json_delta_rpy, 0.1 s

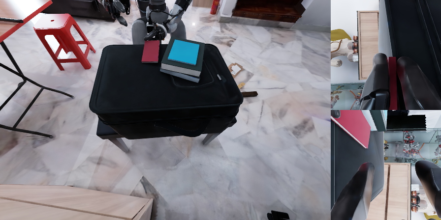R 223 -164 813, 84 52 -17, 14 9 99, 46. L 235 -75 711, 66 -75 -10, -8 5 -100, 8. Camera 855 -59 1089, -51 7 -86, 11 99 1

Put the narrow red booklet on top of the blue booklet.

{"right": {"grip": 0.67}, "left": {"position": {"x": 0.5, "y": 0.9, "z": 12.8}, "rotation": {"roll": -0.4, "pitch": -0.4, "yaw": -1.5}, "grip": 0.00}}
